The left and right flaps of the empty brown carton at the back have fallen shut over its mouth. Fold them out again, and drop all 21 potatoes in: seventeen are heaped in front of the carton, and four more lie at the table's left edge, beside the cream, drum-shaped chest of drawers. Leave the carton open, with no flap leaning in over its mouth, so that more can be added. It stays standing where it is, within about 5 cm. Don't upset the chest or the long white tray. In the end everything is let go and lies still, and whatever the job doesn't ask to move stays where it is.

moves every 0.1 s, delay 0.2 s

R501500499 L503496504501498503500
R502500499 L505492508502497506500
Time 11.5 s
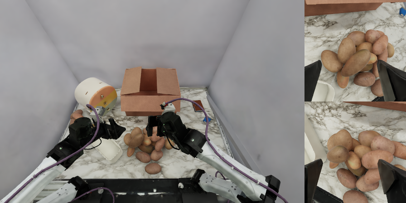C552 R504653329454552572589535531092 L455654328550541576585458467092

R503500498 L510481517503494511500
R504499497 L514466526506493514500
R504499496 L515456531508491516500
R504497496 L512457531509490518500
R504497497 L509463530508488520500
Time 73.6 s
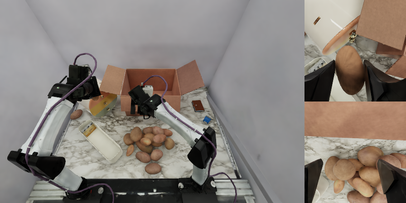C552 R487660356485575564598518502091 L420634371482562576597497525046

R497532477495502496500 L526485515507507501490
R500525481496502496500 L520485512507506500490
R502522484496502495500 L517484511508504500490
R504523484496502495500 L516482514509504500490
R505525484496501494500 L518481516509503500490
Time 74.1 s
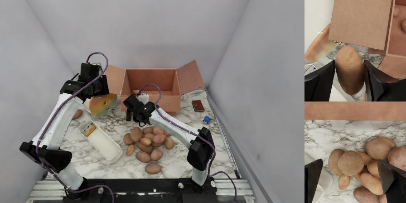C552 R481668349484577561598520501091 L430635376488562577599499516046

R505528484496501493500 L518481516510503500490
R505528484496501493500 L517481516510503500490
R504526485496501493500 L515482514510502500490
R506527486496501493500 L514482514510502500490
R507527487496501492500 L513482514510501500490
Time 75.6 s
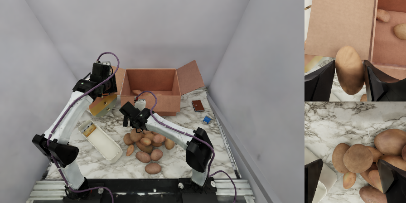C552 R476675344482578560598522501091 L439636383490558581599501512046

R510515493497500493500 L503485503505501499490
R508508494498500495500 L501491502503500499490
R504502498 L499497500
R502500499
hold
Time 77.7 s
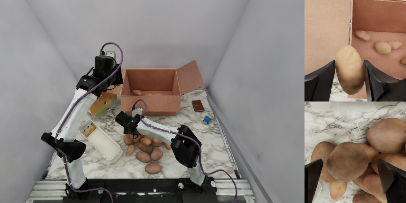C552 R476692341498583556600505496091 L451622390499543590600496503046

R497519502502502502500 L539527525501511504490
R498516500 L536527529503510502490
R498511501 L531531529503508501490
R499509501 L527534529503507500490
R499508501501501500460 L525539527502506500490
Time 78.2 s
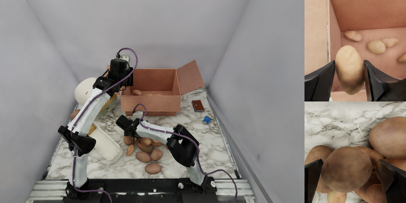C552 R476699341498582557600506495091 L464632397506543590600501493046

R501508500501501500460 L524545526501505500490
R501506500501501500460 L521542522500505500490
R505504500501501498460 L519535518500505500490
R504494501501501499460 L513519510500505501540
R503484503501501500460 L506507504500506502540
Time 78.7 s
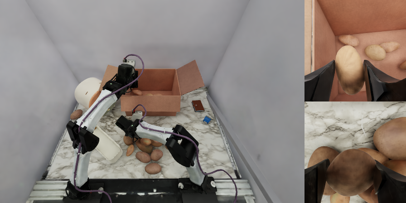C552 R474700341497581558600508495069 L469643404508542590600502490046

R499472506503501501490 L496496496499507505540
R496460509504501503490 L487489490497509508511
R494447511505500505490 L481485485496510509507
R494439511505500506490 L474480482495509509500
R497438508504500505490 L471473481497508507500
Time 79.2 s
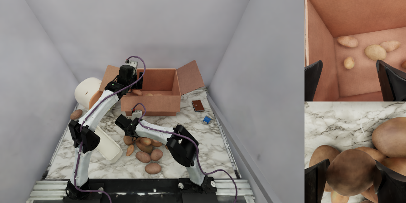C552 R474696341497582558600507495069 L470645405511543590599506485090

R503435508504499505490 L471473480498507505500
R509434508504499504490 L473478480498506504500
R514432508503498504490 L474485480496506504500
R512440506503498504490 L481497484495505504500
R517439510504498505490 L481505485493505504500
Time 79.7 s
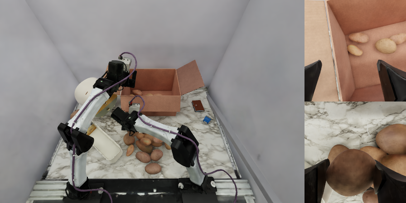C552 R472682343495581559599510496069 L459636401512544589597512481092

R520439512504498505490 L480508484493505504500
R523436514504497505490 L476506482493505503500
R517443511504497506490 L481501484495504502500
R520444512505497506490 L477495482497504502500
R523445511505496506490 L475495480497505501500
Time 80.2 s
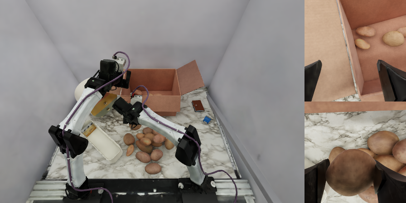C552 R476668348495580560599510496069 L451635398512547587597515479092

R520449511505496506490 L478500481496505501500
R523444514507496506490 L475498482497504501500
R525440515509496506490 L476499482498504501500
R524440513509496506490 L479502481497504501500
R524436514511496507490 L479501481498504500500
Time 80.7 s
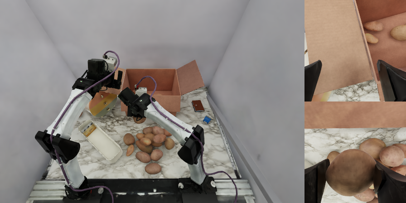C552 R483659353494578562600509497069 L440632393511548587596516479092

R524434513513496507490 L479499483499504500500
R525431514515496507490 L479501482499505500500
R519442509513497506490 L486500487500505499500
R516438510516498507490 L484501486500505499500
R514435510518499507490 L481503484500505499500
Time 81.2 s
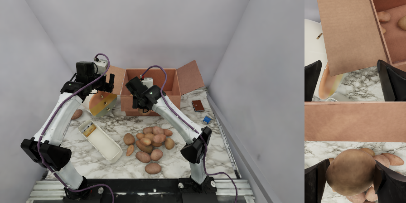C552 R490646359492573568599511500069 L430632387511550586596517478092

R514439510518499506490 L483505485500505500500
R517437519520501506490 L477505482500504500500
R521438528521502506490 L475504481502505500500
R523445537520502506490 L471509479501506501500
R522454541518502505490 L467511478502506501500
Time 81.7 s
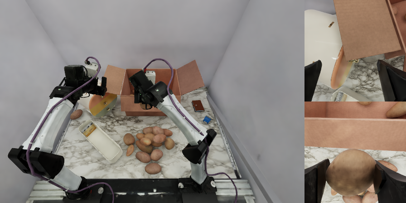C552 R493636362490566574599511503069 L421633381510550586596517478092

R517466536514501504490 L469511481503507502500
R510472529511499503490 L471514482503508502500
R504478525510498503490 L472515484504508503500
R501482522508497503490 L472516485505509503500
R502484521507497504490 L472518487505509504500
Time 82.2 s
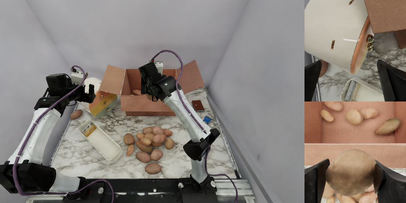C552 R501629373493559581599510501069 L405637372509549587596520479092

R503484521507498505490 L472517488506510504500
R503483522507498505490 L473519491506510504500
R502482521508497505490 L474522492507511504500
R501482521508497505490 L476525495507511504500
R502483520507497505490 L478527497507511504500
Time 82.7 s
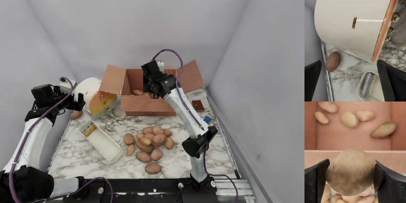C552 R504632378495560580600507500069 L389645366508546589594525479092

R500482517507497505490 L480529501507511503500
R498481515507497505490 L482530504508512502500
R496479511508497505490 L484536508507512501500
R496476508508497506490 L486544511505511499500
R497475508508498506490 L488548512504511498500
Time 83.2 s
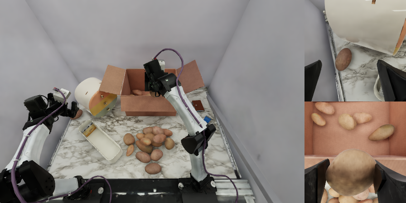C552 R506634381496561579600506501069 L377655364510539591592532477092

R497475508508498506490 L490548511504510498500
R497477508508498506490 L489544509504510499490
R498483506506499504490 L489542508504509499491
R499491503504499503490 L490536507503508500493
R500494500 L493533505502507500500
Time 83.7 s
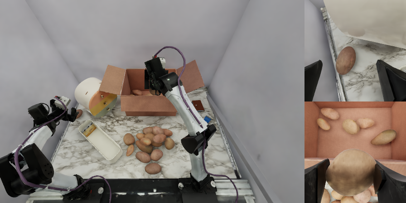C552 R505630383492557582599510503069 L369670368515536592591532473086

R500495499 L496527503501507500500
R502497496 L498524502500506499500
R503497496 L499524501499506499500
R503498496 L498525501498505498500
R503497497 L498525501498505498500
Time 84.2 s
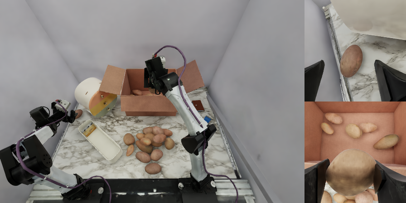C552 R504629385490555583599512504069 L364678370515533593589536472083

R502499498 L497524501498505498500
L499518501499505498500
R500503500 L500515501499505498500
R500503500 L500513502500505499500
R500503500 L499513502500505499500
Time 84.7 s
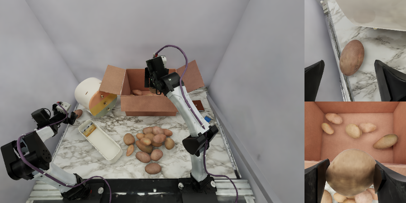C552 R505627384490554584599512504069 L361684371515535593589536472083

L498515502499504498500
L498515502499504498500
L498514503499504498500
L499511503500504499500
L500509502500504498500
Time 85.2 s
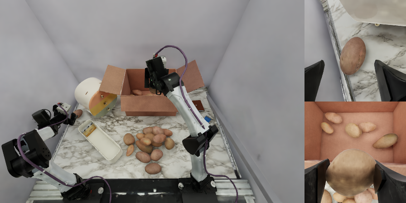C552 R505628384490554583599512504069 L359687371515535592588537472083

L502507501500504498500
L502507501500504498500
L503507501499504497500
L503508500499504497500
L503507500499504497500
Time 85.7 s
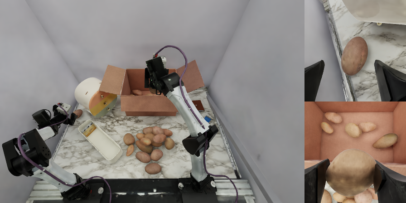C552 R505628384490555583599512504069 L358687372515535593588538472083

L504505499499503498500
L503502500
L503501500
L502501500
L501503499
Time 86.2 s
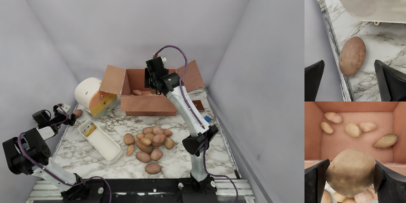C552 R505628384490555583599512504069 L359689372518534592588537469083

L501503499
L501502499
hold
hold
hold
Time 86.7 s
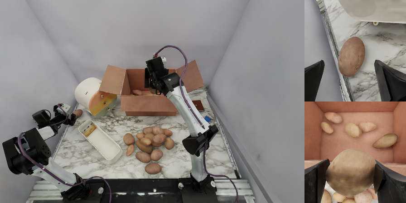C552 R505628384490555583599512504069 L359689372519535592588536468083

hold
R503490503503499502490 L499508507499499499500
R506479505505498505490 L497515514498498497500
R512468510509495505490 L495524521498497496500
R518457514513492504490 L494528525498496496500
R513457511513491504490 L496519520499496497500
R515461513514490501490 L495514520501496499500
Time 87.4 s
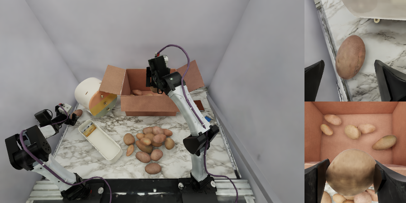C552 R507627386489553584599513504069 L358695375520537591589532467083

R515469516513488498490 L493511520503496501500
R514485525510489496490 L492511521504497502500
R512501531508490495490 L494514519503497501500
R507516535505491495490 L496510514502497501500
R500528536502490495490 L495503512503497501500
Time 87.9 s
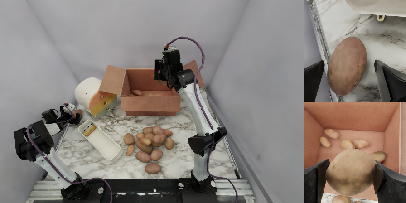C552 R517617392484543589599512512069 L358705381521539590590529467083

R496532533501490496490 L495498510503497502500
R494537534500490496490 L497499507502497501500
R492547530497490496490 L497500505502497501460
R492551527495490496490 L498500505502497501460
R491551521494490496490 L498499504501497500460
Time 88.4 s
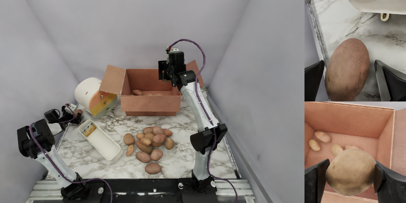C552 R522625401482542589598506517069 L357707383520538590590530467077

R491548518494490496490 L499499502501497500460
R492539514496491497490 L500490500502498501460
R492533512497492498490 L501481498503498501460
R493521506497493499524 L502468498505500503490
R493510501498495499524 L503456499507500505490
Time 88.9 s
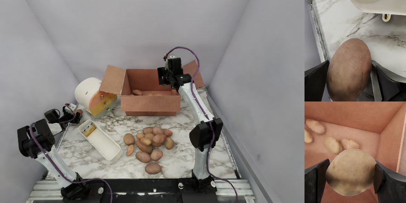C552 R522640406479550584597503523069 L357707383519538591590531468066

R494502492498496499523 L506443494508501506490
R495499483496497497500 L509430491509502507490
R497497477495497497500 L509428491509503508490
R499496468494497495500 L513432485507504506490
R499497461492496494500 L518442478505505505490
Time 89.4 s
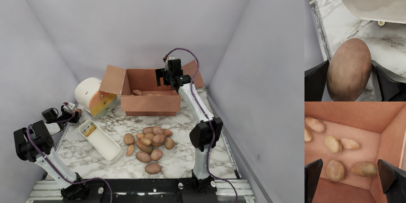C552 R522641405478550583597503524092 L358699381519537591590531469066

R498503462491496493500 L520455475502505502490
R499511457488494491500 L522460470502506501490
R501521453486492489500 L523460468502507500490
R503529448484489486500 L526461464503508499490
R503531445484486486500 L526460462504509498490
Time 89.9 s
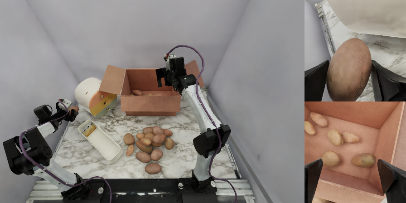C552 R522633395477551583596500526092 L363684374521537591588533467066

R502530446485483486500 L525462460505509498490
R500531447485481487500 L526466459505509497490
R497533447485479488500 L529471459505510495490
R495536447486478489500 L531473459505511494490
R494538446486478489500 L533474461505511494490
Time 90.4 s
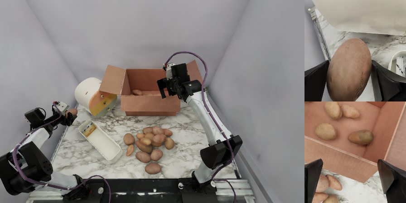C552 R526638378476563574592490538092 L370674361527536589588529462066

R493538447487479490500 L536475461505511493490
R493537449488480491500 L541474467504511493490
R493539450488481491500 L545474471503511493490
R495541451488481491500 L547473482500509493490
R495541452489482492500 L549474490497508494490
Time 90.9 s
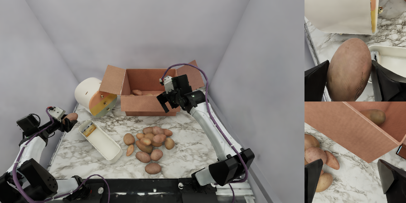C552 R526646361471571564582484555092 L380666348536532588587523456066

R495543453489482492500 L551475500495506494490
R495543455490482492500 L544472507494502496490
R493543459491482493500 L534466513495496499490
R493544461491483493500 L528462516497493501490
R493544463491483494500 L526461517498491502490
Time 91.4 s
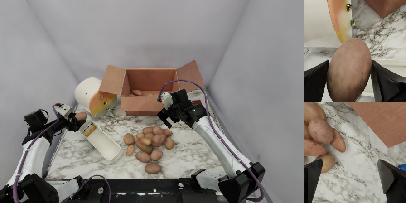C552 R527658345468578554570481569092 L398660347547535581583514446066

R493544464491483494500 L524461518499491502490
R494542467492484495500 L524460519500490501490
R494539470492485495500 L523460520501489501490
R494529478493488497500 L513472516501490500490
R494523482493490497500 L512472516501490500490
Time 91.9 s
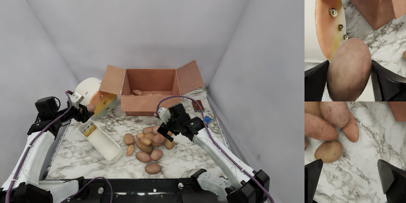C552 R527671333467583545557479579092 L412649354544540580584513447066

R495520484494491498500 L513470517502490499490
R495519484493492498500 L511469516503492499490
R496521482493492498500 L518462518505493499490
R496521482492492498500 L519460518505493498490
R496521482492492498500 L514464517505493499490
